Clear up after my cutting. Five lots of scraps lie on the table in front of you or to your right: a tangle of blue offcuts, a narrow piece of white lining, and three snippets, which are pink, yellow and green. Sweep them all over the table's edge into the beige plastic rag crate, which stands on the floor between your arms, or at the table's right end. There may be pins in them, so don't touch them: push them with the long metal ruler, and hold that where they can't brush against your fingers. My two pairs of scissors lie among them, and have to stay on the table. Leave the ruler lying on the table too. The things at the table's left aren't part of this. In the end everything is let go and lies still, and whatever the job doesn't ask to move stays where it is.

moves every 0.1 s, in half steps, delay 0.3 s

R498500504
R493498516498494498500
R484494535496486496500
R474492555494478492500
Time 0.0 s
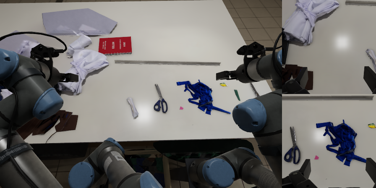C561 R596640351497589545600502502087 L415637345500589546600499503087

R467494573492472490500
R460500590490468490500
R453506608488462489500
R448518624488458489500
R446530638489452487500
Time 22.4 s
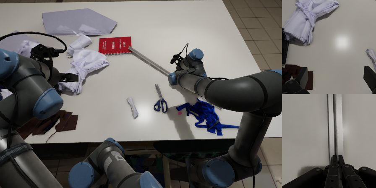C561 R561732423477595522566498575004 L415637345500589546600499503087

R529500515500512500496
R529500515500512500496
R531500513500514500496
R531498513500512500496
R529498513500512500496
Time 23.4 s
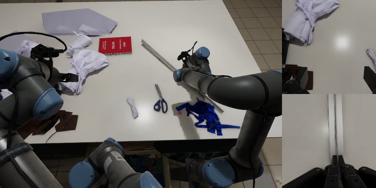C561 R574732429481595526579498562004 L415637345500589546600499503087

R520500505500510500496
R518500505500508500496
R520500505500510500496
R520498505500508500496
R516500503500508500496
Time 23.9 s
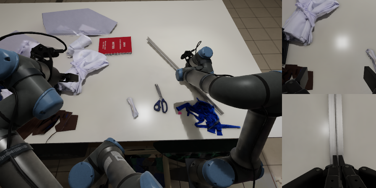C561 R580732431483595528583498555004 L415637345500589546600499503087

R516500503500506500496
R514500503500506500496
R512500503
R508498502
R508500500500504500496
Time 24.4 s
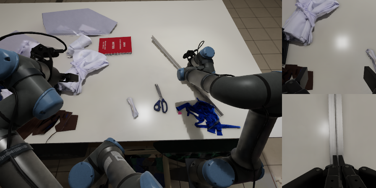C561 R583732431485595529586499551004 L415637345500589546600499503087

R510500500500506500496
R510500500500508500496
R508500500
R508500500500504500496
R508500500500504500496
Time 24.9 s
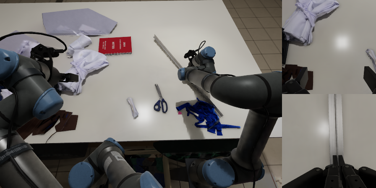C561 R585732432486595529588498548004 L415637345500589546600499503087

R508500500
R506500500500504500496
R506500500500504500496
R506500500500506500496
R506500498
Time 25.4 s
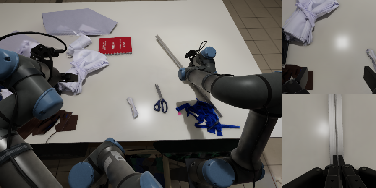C561 R587732432487595530589498545004 L415637345500589546600499503087

R508500498
R506500498500504500496
R506500500
R500500500500508500496
R498500500500510500496
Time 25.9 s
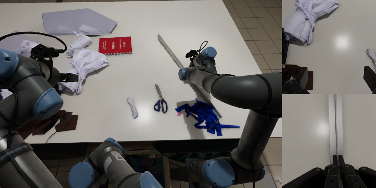C561 R588732432487595530590498543004 L415637345500589546600499503087

R496500500500508500496
hold
hold
hold
hold
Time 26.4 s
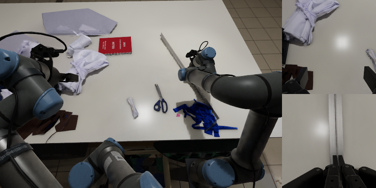C561 R588732432489595531593498538004 L415637345500589546600499503087

hold
R498500498498498500496
R488502493
R479502487
R471500485502502502496
R473498483
R473498483
R473500483500502500496
R473500485
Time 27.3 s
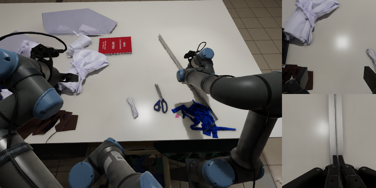C561 R584732429488594531592499538004 L415637345500589546600499503087

R473500485500504500496
R484498489
R482500491
R478500493
R468500491
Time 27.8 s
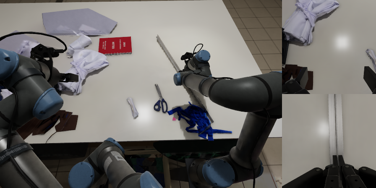C561 R577732426489595531593499536004 L415637345500589546600499503087

R470500491500502500496
R470500491
R472500493
R474498493
R476500493502502500496
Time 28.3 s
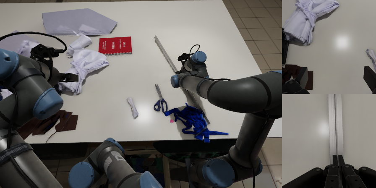C561 R572732424489595531593499536004 L415637345500589546600499503087

R478500493
R486500495
R488498497
R488500499
R484500499
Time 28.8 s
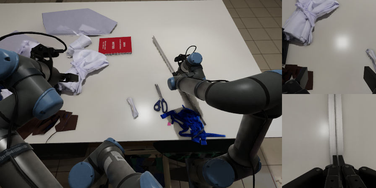C561 R566732422489594531594499535004 L415637345500589546600499503087

R486500499
R488500499
R490500500
R490500500
R490500500500502500496
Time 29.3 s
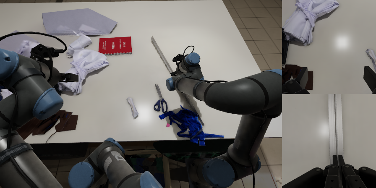C561 R563732422489594532594499535004 L415637345500589546600499503087

R492500500
R494500500
R494500500
R494500500
R494500500
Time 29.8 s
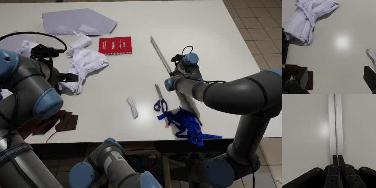C561 R561732422489594532594499534004 L415637345500589546600499503087

R496500500
R496500500
R496500500
R494500500
R494500500
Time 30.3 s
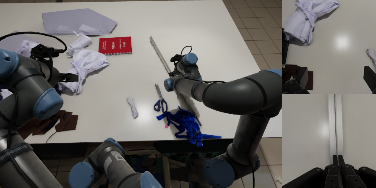C561 R560732422489594532594499534004 L415637345500589546600499503087

R494500500
R496500500
R496500500
R496500500
hold
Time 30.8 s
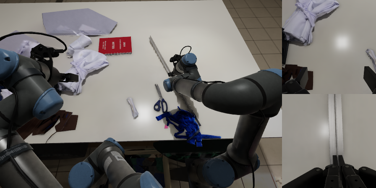C561 R558732421489594532594499534004 L415637345500589546600499503087

hold
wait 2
R502502500500502498496
R502504502
R492502492500504498496
R483502483498506500496
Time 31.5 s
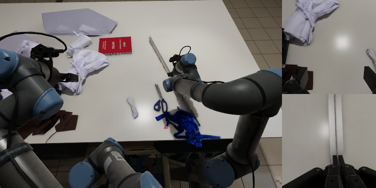C561 R558732422490594532594499534004 L415637345500589546600499503087

R477502475500508500496
R479500477500506500496
R479500479500506500496
R497498482500510500496
R515500481500516500496
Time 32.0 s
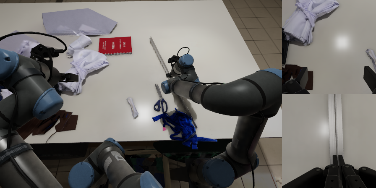C561 R555733418492594532595498530004 L415637345500589546600499503087

R527500481502520500496
R527500483502520500496
R519494485502518500496
R509488486502516500496
R490486490504510500496
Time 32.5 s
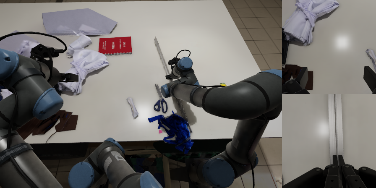C561 R557733414496594533598498518004 L415637345500589546600499503087

R478488491504504500496
R470488495
R470488495504500500496
R470488493
R470488495504502500496
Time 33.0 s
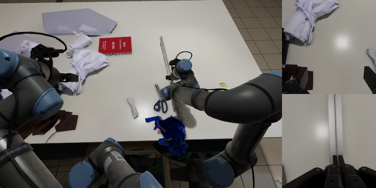C561 R555730411498593536599498511004 L415637345500589546600499503087

R470488495504502502496
R472490495
R480492495
R480492495502500500496
R476492497504498500496
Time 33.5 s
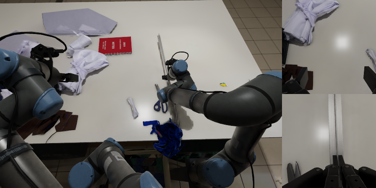C561 R548727410497592538599499510004 L415637345500589546600499503087

R468490495
R468492497
R468490495502498500496
R468490497
R480492497
